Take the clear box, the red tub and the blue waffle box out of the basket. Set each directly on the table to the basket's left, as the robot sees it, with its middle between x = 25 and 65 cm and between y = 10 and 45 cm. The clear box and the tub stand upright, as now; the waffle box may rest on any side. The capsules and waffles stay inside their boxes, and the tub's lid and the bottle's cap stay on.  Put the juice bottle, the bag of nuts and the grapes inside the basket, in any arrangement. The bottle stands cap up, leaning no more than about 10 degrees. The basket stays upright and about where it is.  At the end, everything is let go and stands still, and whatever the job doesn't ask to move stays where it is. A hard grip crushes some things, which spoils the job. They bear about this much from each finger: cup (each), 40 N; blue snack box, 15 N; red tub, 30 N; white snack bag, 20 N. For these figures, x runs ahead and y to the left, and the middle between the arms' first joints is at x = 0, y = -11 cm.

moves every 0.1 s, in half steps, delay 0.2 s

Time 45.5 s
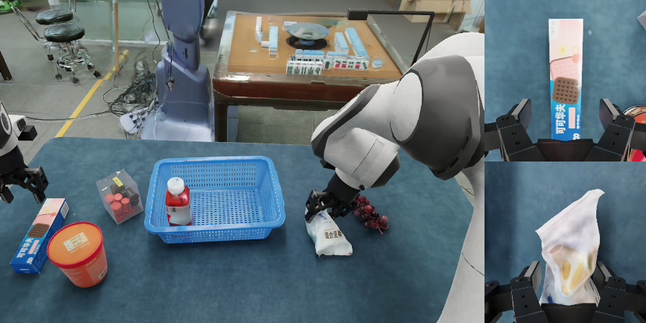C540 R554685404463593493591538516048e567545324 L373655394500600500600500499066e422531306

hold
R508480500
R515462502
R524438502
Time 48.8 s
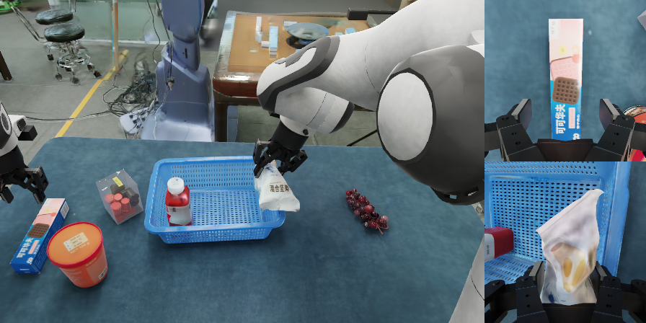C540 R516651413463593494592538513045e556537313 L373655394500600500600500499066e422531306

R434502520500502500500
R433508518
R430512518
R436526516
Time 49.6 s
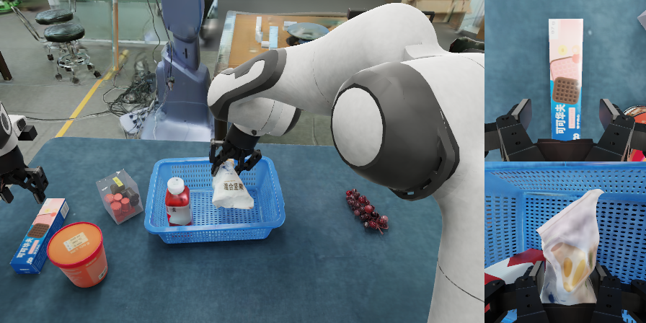C540 R490656418463593495592538512045e549544322 L373655394500600500600500499066e422531306

R473566506
R479564503
R480554502
R481540503
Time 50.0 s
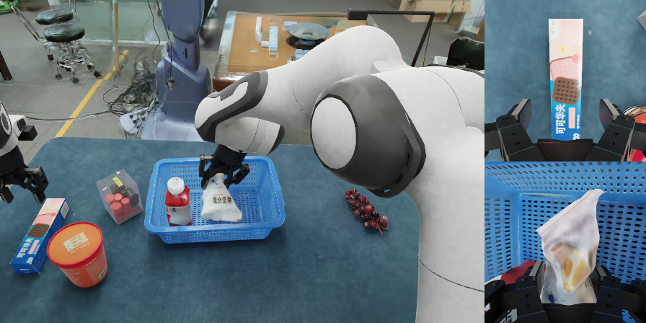C540 R483669418463593495592538512045e545550328 L373655394500600500600500499066e422531306

R486532502
R490526504
R491524502
R491518502
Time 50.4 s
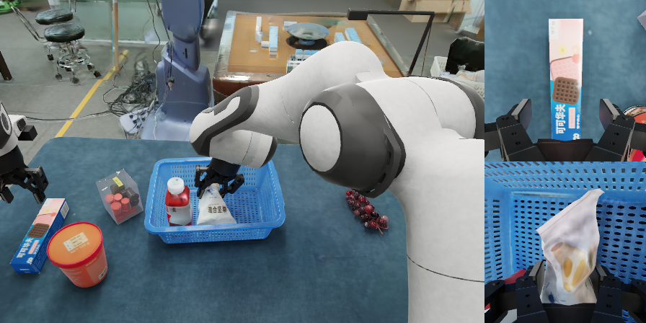C540 R480677418463593495592538512045e544555331 L373655394500600500600500499066e422531306

R493514501
R494514503
R496516504
R496518504
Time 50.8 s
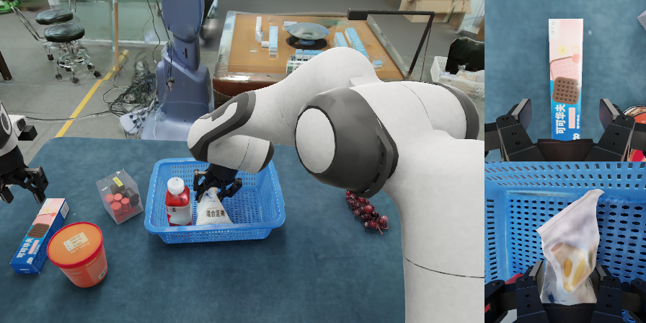C540 R479680418463593495592538512045e543557333 L373655394500600500600500499066e422531306

R494514503
R496508501
hold
R500502503500500500517
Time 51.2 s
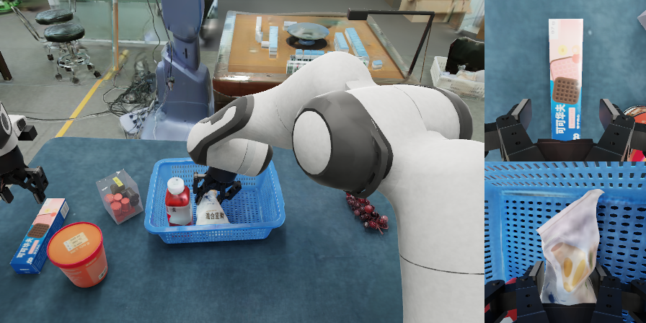C540 R478683418463593495592538512045e542558334 L373655394500600500600500499066e422531306

R500502503500500500517
R500502503500500500514
hold
hold
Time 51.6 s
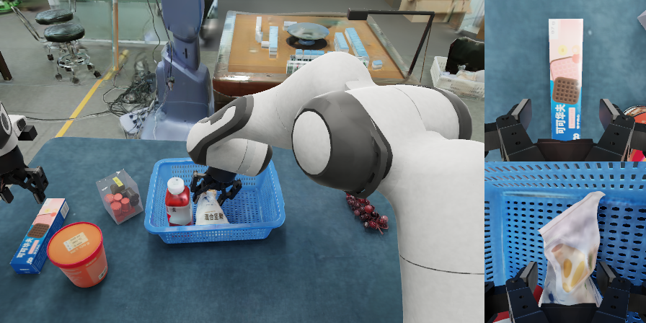C540 R478683418463593495592538512060e542558334 L373655394500600500600500499066e422531306

hold
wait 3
R508478500
R518456502
R532420503
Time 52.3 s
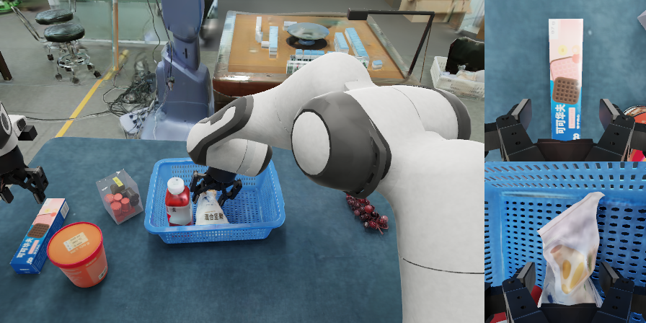C540 R478683419463593495592538512062e543558333 L373655394500600500600500499066e422531306

R541404500500498497500
R544402498499496493500
R543410496499496490500
R550436498502498490518
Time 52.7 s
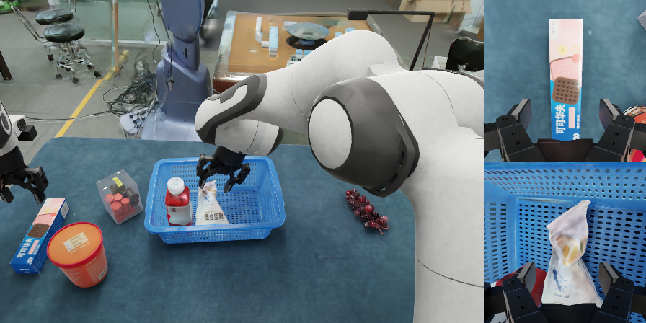C540 R485667420464593495592537513062e546550328 L373655394500600500600500499066e422531306

R557456500503498492518
R567484496502498493514
R567494496500496494505
R570500496502496493500
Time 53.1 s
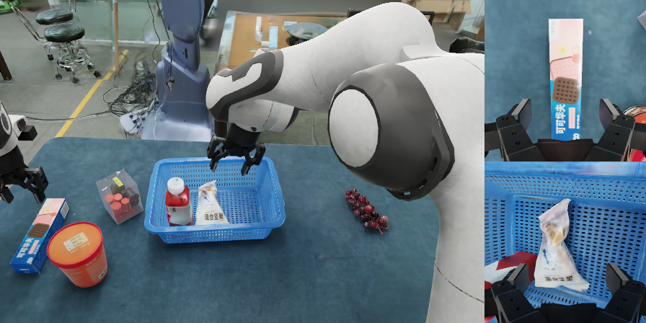C540 R495655420470595496594531516077e549544321 L373655394500600500600500499066e422531306

R570502496502498493500
R568502494502498493500
R570502496500496494500
R570502496500496494500
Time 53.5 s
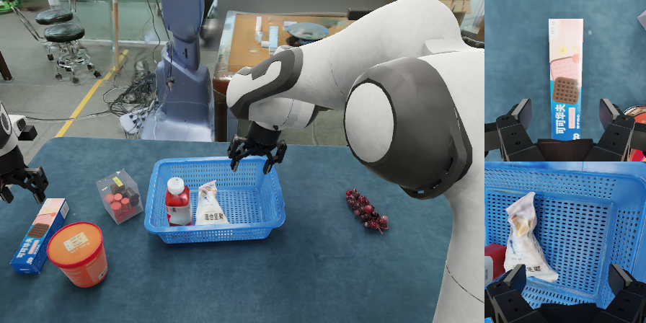C540 R509655420474597496595526518079e552541319 L373655394500600500600500499066e422531306

R570500496502498493500
R568502494502498493500
R568502494503496494500
R570502496502496496500
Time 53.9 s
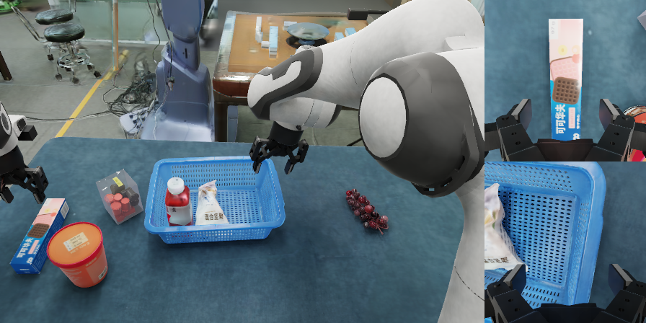C540 R524655420479598496596521520079e555540318 L373655394500600500600500499066e422531306

R570502496502498493500
R567502496502498493500
R565502494502498493500
R570502496503496494500
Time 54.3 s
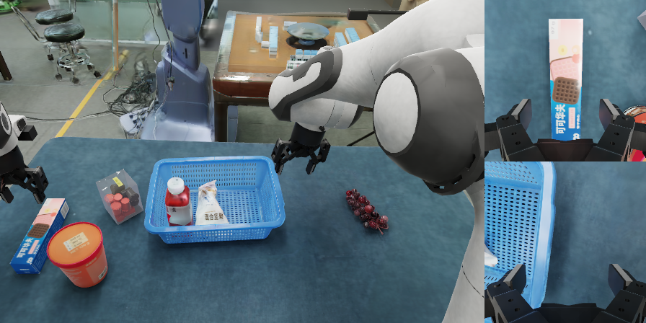C540 R538656420483599496596517522079e558539317 L373655394500600500600500499066e422531306

R570504496502496493500
R565508497500498494500
R565512497500498494500
R565520500503496494500
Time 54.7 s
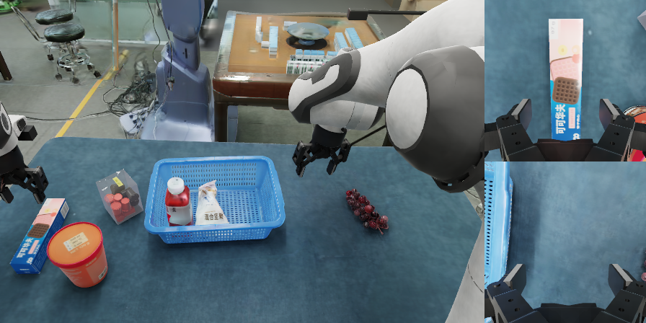C540 R552656420488599497596512525079e561539316 L373655394500600500600500499066e422531306

R565524500503496494500
R561530498502498493500
R562530500502498493500
R561530501503496494500
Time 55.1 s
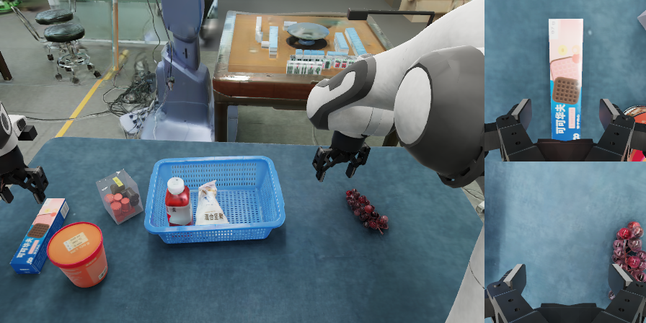C540 R566660419492600498596508527079e564540317 L373655394500600500600500499066e422531306

R561532501503496494500
R535520500
R528516501
R527514500500498497500
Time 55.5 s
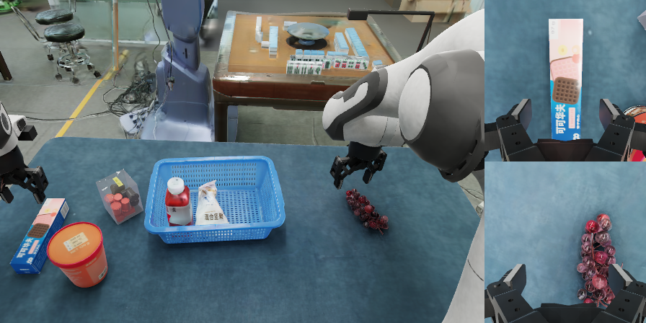C540 R579666419497600499596504529079e567542320 L373655394500600500600500499066e422531306

R541520500
R525516501
R508514503501500499500
R506514500
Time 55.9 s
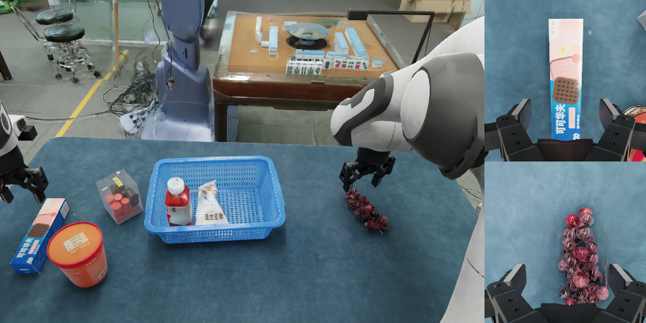C540 R585670419498600499596502530079e569543322 L373655394500600500600500499066e422531306

R511520498
R513518499
R508512500
R507510502
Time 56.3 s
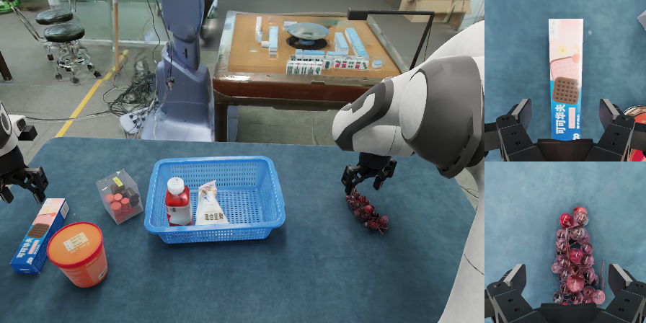C540 R587673419499600499596501529079e569545323 L373655394500600500600500499066e422531306

R508512500
R508512500501498499500
R503506500
hold
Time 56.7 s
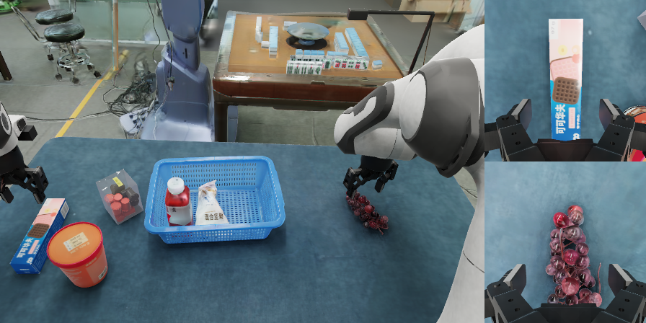C540 R589675420499600499595501530079e570546324 L373655394500600500600500499066e422531306

hold
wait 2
R500518497
R500536494
R502554496
